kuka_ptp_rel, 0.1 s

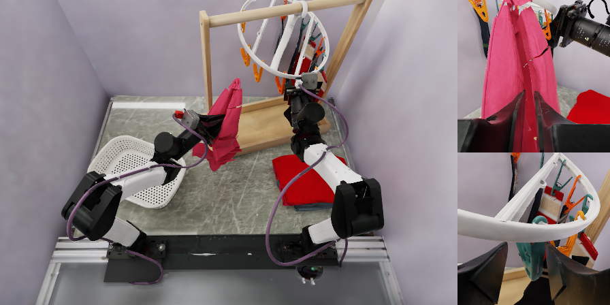R joints 13 84 57 44 13 -15, 471 -246 371, 96 -2 29, -7 -98 18, 45. L joints -34 85 43 65 19 -9, 336 7 334, 54 -75 38, -81 -58 1, 13. Camera -176 5 957, 52 -2 -85, 0 -100 2

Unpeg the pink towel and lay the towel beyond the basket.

R: GRIP(45.7)
L: PTP_REL {A1 -0.01, A2 0.01, A3 -0.07, A4 0.08, A5 -0.01, A6 0.01}
L: GRIP(0.0)
